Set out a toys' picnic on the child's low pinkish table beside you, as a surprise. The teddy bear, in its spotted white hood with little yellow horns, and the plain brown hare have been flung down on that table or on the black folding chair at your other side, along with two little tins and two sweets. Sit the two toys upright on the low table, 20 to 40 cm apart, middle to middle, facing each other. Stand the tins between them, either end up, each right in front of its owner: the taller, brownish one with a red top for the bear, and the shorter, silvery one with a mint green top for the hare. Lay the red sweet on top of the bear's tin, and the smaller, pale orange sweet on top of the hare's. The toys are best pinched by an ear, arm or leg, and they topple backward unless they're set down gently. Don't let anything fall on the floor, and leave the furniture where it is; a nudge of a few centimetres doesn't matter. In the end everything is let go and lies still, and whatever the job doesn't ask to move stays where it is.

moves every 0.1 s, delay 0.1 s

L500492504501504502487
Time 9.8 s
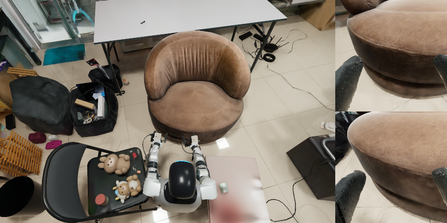C556 R534804402466522591594512532075e551770320 L484795403521524595598500478075e473774315

L500483508502508504487
L498474511503512507492
L499469511503514508500
L496464508503517509500
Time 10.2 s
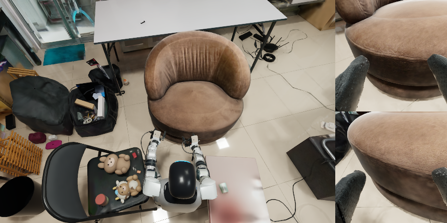C556 R534804402466522591594512532075e551770320 L484789406529523593595507469062e470771318

L494460506502518509500
L487455500501519509500
L484452494500519509500
L478452484499518507500
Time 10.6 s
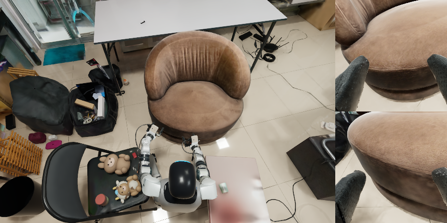C556 R534804402466522591594512532075e551770320 L480774408546525585584520449062e461765323

L475453476498517506500
L475460471498514503500
L478466470499511500500
L480471470499509499500
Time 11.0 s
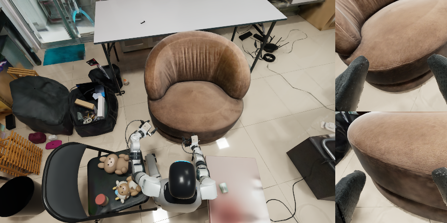C556 R534804402466522591594512532075e551770320 L472761400559532574570525433062e451757322

L485478480500505498500
L484481477501504498500
L483484471501505498500
L478481465501505499500
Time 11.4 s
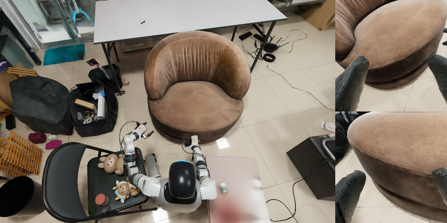C556 R534804402466522591594512532075e551770320 L467756391565534568564523427062e445755318

L485482476502503499500
L485484475502502499500
L484487469502502499500
L480487462502502500500
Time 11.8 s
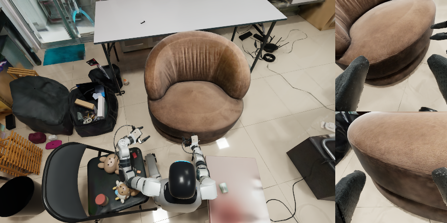C556 R534804402466522591594512532075e551770320 L462754381569535564560523423062e441754311

L482486461503502500500
L482486461504501501500
L485487468504500502500e492492470
L486487468504499503500e493490467
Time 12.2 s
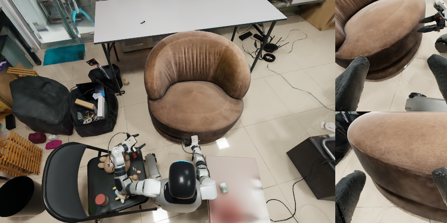C556 R534804402466522591594512532075e551770320 L456753368570536561557522421062e438754300

L487487466504499504500
L489487474504499502500
L490487473504499505500
L489490469502498506500
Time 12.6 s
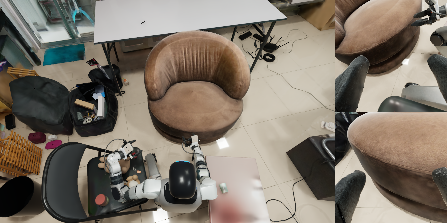C556 R534804402466522591594512532075e551770320 L453752357569538561556526421062e436752289

L490493462500498509500e502485462
L492491463500499511500e502481462
L497492465499501513500
L499491468499502514500
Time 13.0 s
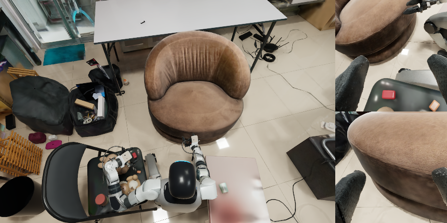C556 R534804402466522591594512532075e551770320 L450753344564548560553528420062e437749277

L499498468496503515500
L498503468493504516500e507477473
L497509467491505517500e508474473
L498511467490506517500
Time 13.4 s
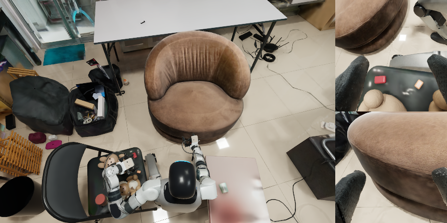C556 R534804402466522591594512532075e551770320 L451754332558562552543531415062e439745269

L497513468491507515500
L493520466489506515500
L492517473490504511500e510481484
L493518472490505509500e510480484
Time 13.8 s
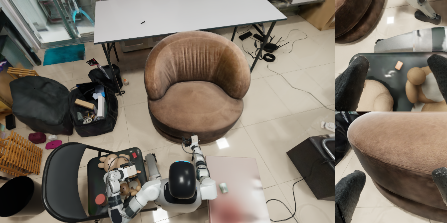C556 R534804402466522591594512532075e551770320 L451760321551577539530527408062e443740262

L494520471491505507500
L493522469491505506500
L493516476493503505500e508485490
L494513479493502503500
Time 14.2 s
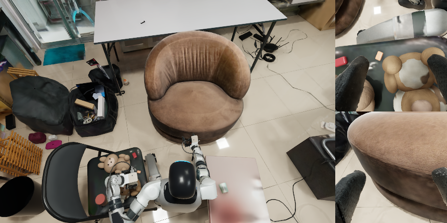C556 R534804402466522591594512532075e551770320 L450767312547584527520519404062e446736257

L496511481495501502500
L496511482495500502500
L496509482495500502500e505481495
L495507484495500502500e503476497
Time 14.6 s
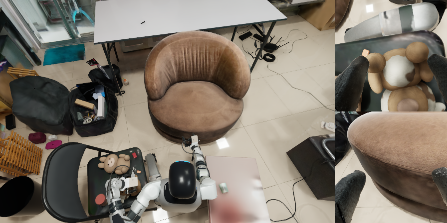C556 R534804402466522591594512532075e551770320 L450771306547586521517515403062e448733255

L495505487496500501500
L495504492
L495504491497498501500
L495504490496498502500e501480501
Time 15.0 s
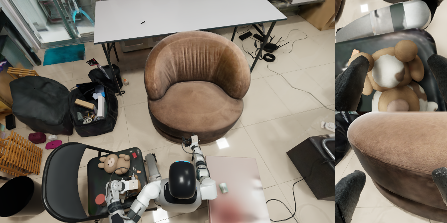C556 R534804402466522591594512532075e551770320 L451773303547586518514512402062e449729254

L495504489496499502500e500476502
L495503491497499502500
L494501496
L494500497499497501500e500491502
